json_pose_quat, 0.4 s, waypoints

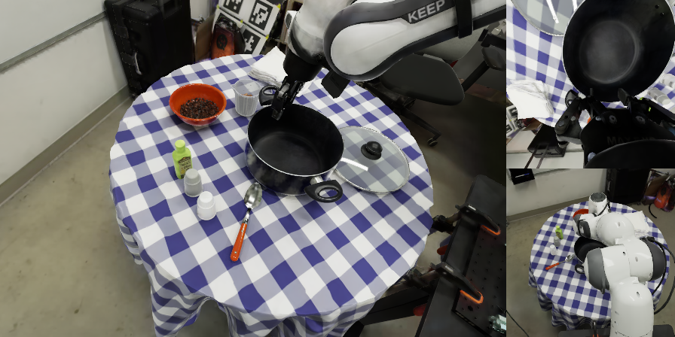R 694 59 147, 12 0 -99, -15 99 -1, 57. Camera 456 516 573, 32 -50 -80, -75 -65 11
{"arm": {"position": [0.694, 0.059, 0.147], "rotation": [0.060, -0.074, 0.995, -0.002], "gripper": 0.057}}

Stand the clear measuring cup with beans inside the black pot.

{"arm": {"position": [0.820, 0.041, 0.148], "rotation": [0.084, -0.099, 0.991, -0.024], "gripper": 0.056}}
